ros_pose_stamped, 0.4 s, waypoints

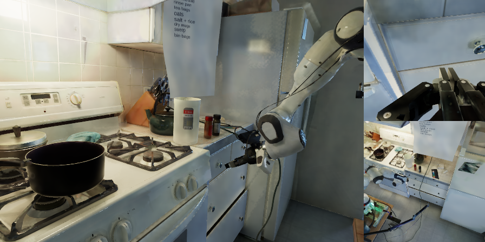R 605 -300 -78, 82 -10 -57, -13 -99 -2, 7. Camera 248 643 317, 54 -82 -20, -83 -56 5
pose: {position: {x: 0.6054, y: -0.2998, z: -0.0781}, orientation: {x: 0.883, y: -0.061, z: 0.465, w: 0.023}}
gripper: {position: 0.0075}

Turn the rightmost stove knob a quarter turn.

pose: {position: {x: 0.5329, y: -0.1459, z: -0.0568}, orientation: {x: 0.820, y: -0.019, z: 0.572, w: 0.005}}
gripper: {position: 0.0302}
